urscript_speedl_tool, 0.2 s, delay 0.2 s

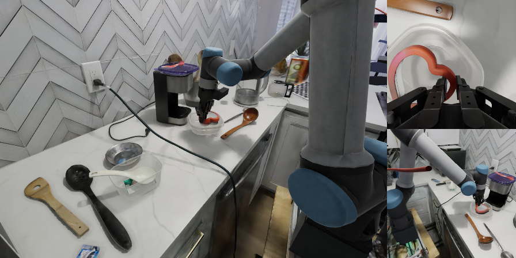R 56 401 764, -7 100 4, -54 0 -84, 14. Camera 472, 2 52 86, 100 -3 0

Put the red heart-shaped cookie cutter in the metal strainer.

speedl(in_tool([-0.002, 0.000, -0.025, 0.00, 0.00, 0.00]), a=5)
rq_move(254)
